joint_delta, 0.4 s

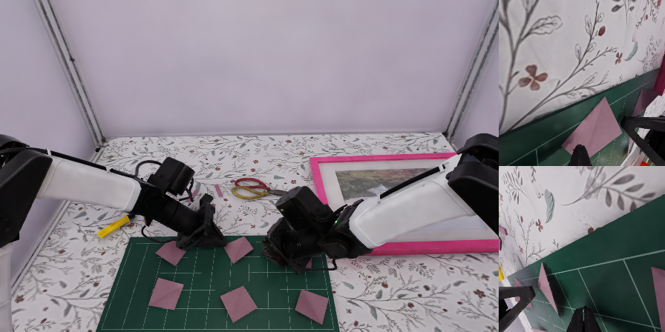R joints 52 112 56 9 -3 88, 280 -23 20, 38 56 -73, -42 -60 -68, 0. L joints -34 116 65 -11 35 -46, 308 76 26, 1 -69 -72, 5 -72 69, 0. Camera -161 -6 635, 77 2 -64, -2 -100 -5

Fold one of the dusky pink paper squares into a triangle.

R502513501521500502500 L500513506500503511500
